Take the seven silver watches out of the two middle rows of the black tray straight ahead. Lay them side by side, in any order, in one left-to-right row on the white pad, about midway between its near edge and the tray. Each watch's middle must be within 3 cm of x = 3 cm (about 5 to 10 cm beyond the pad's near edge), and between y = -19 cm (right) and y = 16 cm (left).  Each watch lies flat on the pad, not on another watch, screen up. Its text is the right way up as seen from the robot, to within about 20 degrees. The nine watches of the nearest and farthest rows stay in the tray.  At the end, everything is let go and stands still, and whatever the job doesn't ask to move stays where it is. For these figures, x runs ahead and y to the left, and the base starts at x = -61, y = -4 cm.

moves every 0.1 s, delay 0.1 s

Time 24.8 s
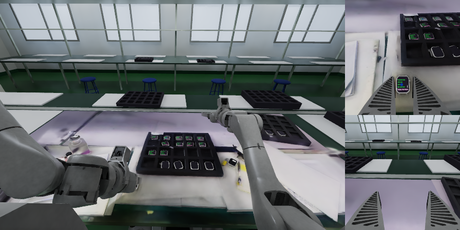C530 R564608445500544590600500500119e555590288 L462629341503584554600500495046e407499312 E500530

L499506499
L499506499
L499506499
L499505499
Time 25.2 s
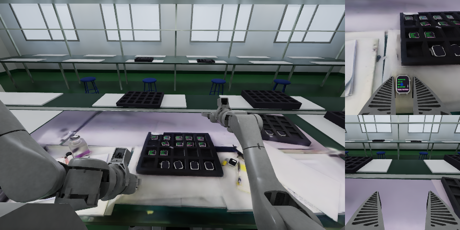C530 R564608445500544590600500500119e555590288 L462631341503584554600500495046e409501314 E500530

L500504499
L500503500
L499502500501500500483
L499501499501500500483
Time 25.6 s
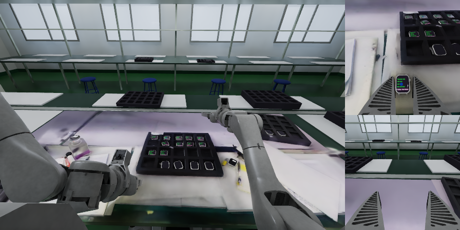C530 R564608445500544590600500500119e555590288 L462632341503584554600500495042e410502315 E500530

L498501499501500501491e502500501
L499501499501500501495e505498504
L499501499501500500495
L499500499501499500495
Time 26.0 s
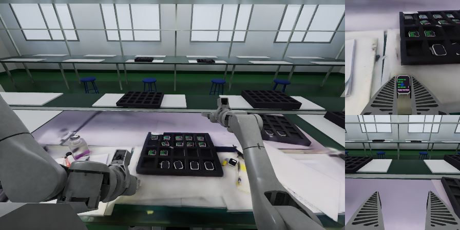C530 R564608445500544590600500500119e555590288 L462632341503584555600500495034e410502315 E500530

L499500499501499500505e506498504
hold
hold
hold
